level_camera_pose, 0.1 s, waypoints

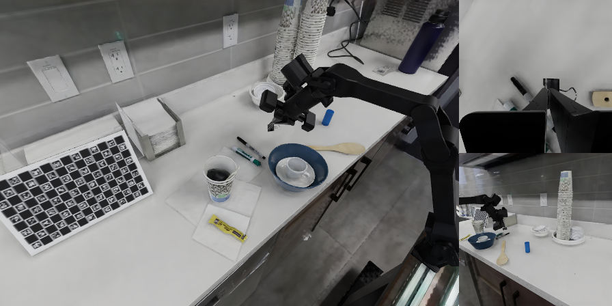R 158 464 586, -38 83 40, 90 44 -5, 1. Camera 575, 1 73 69, 100 -2 0
R540616397462583540590544495001

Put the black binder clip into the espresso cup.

R547613376469591528590519538000
